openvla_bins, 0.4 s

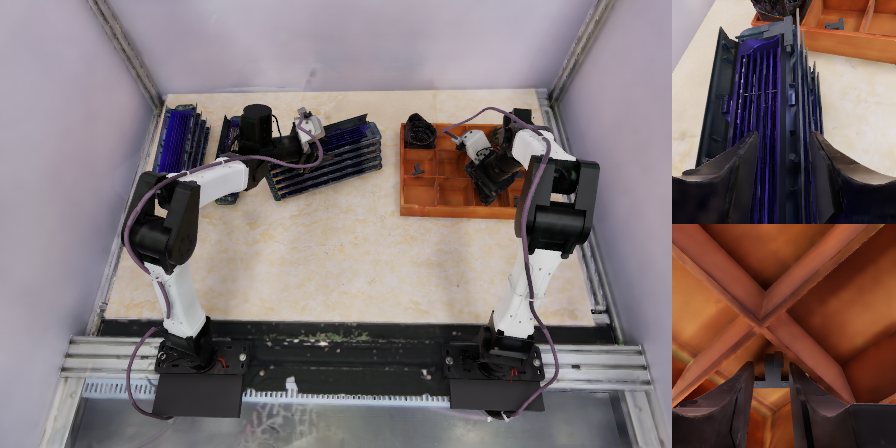R 371 -75 1079, -18 25 95, 74 -60 30, 26. L -21 -177 1022, 90 -22 37, 32 91 -24, 39. Camera 956, -6 -48 -88

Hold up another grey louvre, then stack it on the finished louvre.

128 128 128 128 128 128 76 115 109 110 128 123 119 113
